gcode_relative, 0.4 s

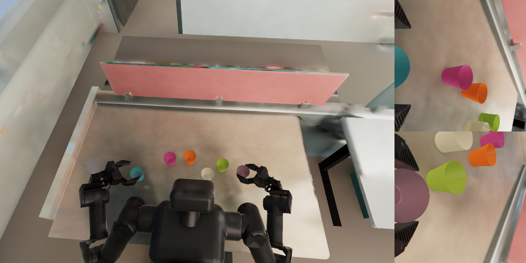R 362 -287 88, 52 62 -59, 77 -64 0, 80. L 316 353 122, 53 -62 -58, -76 -65 0, 108. Camera -98 -27 1341, 50 2 -87, 6 -100 1

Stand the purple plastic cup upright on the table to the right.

T1 G91 G1 X0.3 Y-0.6 Z-8.6 A0.0 B-0.2 C-0.2 S107.8
